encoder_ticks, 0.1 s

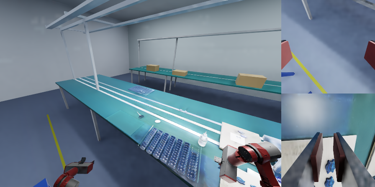R joints 120 -60 -90 -115 21 124 -49, 435 -491 85, 33 -21 -92, 73 -55 39, 13. L joints -79 -88 103 -101 17 46 -20, 561 437 -110, 72 3 -69, 2 -100 -3, 92. Torso joints 557. Base. Camera 82 0 727, 91 1 -41, 1 -100 1
3416,1363,1023,738,2287,3457,1494,13,1143,1045,3223,899,2237,2573,1820,92,557,0,0,2048

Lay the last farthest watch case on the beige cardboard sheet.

3511,1315,1001,869,2297,3485,1469,11,1144,1045,3223,899,2237,2573,1820,92,557,0,0,2048
